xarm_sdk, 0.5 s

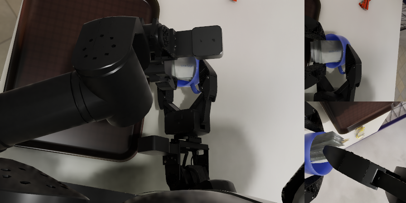R 373 -17 109, 97 22 -9, 18 -46 87, 85. L 347 11 127, 20 -54 -81, -96 -27 -6, 49. Camera 88 233 875, 22 -24 -94, 23 -93 29
right.set_servo_cartesian([372.9, -16.9, 109.5, 95.7, -29.4, 99.9])
right.set_gripper_position(778)
left.set_servo_cartesian([346.7, 11.1, 127.3, -175.6, -35.3, -77.0])
left.set_gripper_position(451)

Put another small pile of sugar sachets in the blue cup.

right.set_servo_cartesian([372.7, -16.8, 109.6, 95.6, -29.4, 99.9])
right.set_gripper_position(644)
left.set_servo_cartesian([348.2, 9.0, 126.1, -175.2, -35.1, -77.1])
left.set_gripper_position(568)
